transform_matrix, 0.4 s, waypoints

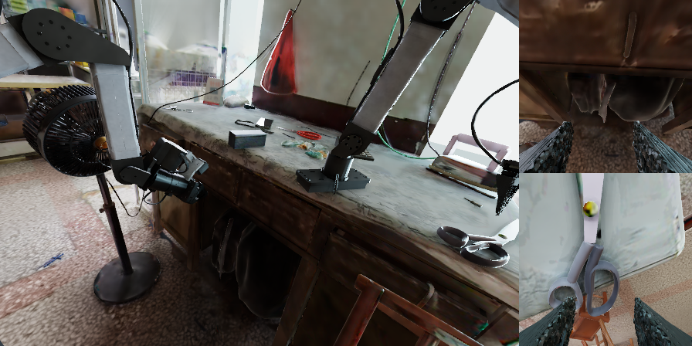R -268 -588 333, -12 11 -99, -99 -9 11, 48. L 209 -76 113, 48 -67 -57, -82 -57 -2, 51. Camera -391 -21 498, 82 -35 -44, -32 -94 15
right matrix: 0.076 -0.990 -0.120 -0.268 -0.990 -0.089 0.108 -0.588 -0.118 0.110 -0.987 0.333; gripper: 0.048
left matrix: 0.311 -0.820 0.480 0.209 -0.479 -0.572 -0.666 -0.076 0.821 -0.023 -0.570 0.113; gripper: 0.051

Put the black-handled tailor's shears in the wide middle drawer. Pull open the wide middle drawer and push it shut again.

right matrix: 0.082 -0.991 -0.107 -0.265 -0.987 -0.095 0.126 -0.584 -0.135 0.095 -0.986 0.333
left matrix: 0.179 -0.850 0.496 0.202 -0.305 -0.528 -0.793 -0.110 0.935 -0.009 -0.353 0.104; gripper: 0.050
